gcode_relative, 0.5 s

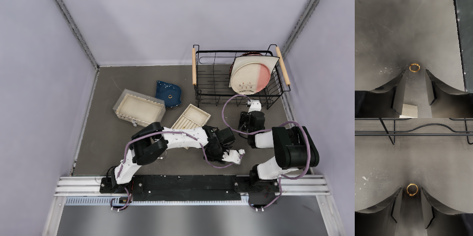R 327 -309 19, 84 -6 -53, -7 -100 0, 37. L 130 -125 23, -11 -34 -93, -93 36 -2, 37. Camera -160 18 946, 48 3 -88, 0 -100 -3

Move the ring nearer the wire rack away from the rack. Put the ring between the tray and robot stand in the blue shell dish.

T1 G91 G1 X0.1 Y-0.6 Z0.0 A0.3 B0.0 C-0.6 S37.5
T2 G91 G1 X-0.5 Y0.4 Z-4.0 A0.3 B-0.3 C0.0 S37.8
